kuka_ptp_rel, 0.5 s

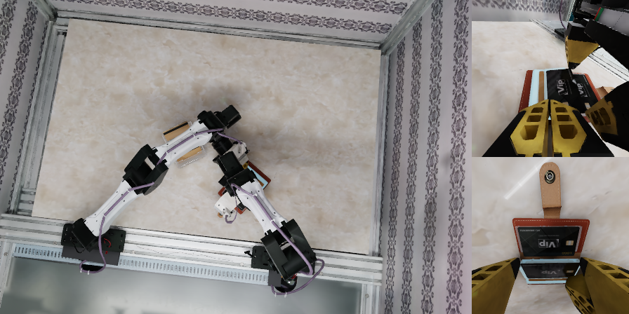R joints 37 91 51 -49 -1 -109, 201 -146 34, 1 2 -100, 56 83 2, 84. L joints -40 156 129 -64 66 81, 266 -145 27, -62 -66 -43, -77 61 18, 0. Camera 55 -150 1451, 18 2 -98, 11 -99 0

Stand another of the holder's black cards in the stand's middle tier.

R: PTP_REL {A1 2.77, A2 -1.03, A3 -0.21, A4 -0.76, A5 0.19, A6 2.93}
R: GRIP(79.8)
L: PTP_REL {A1 0.08, A2 0.30, A3 0.61, A4 -0.61, A5 0.17, A6 0.15}
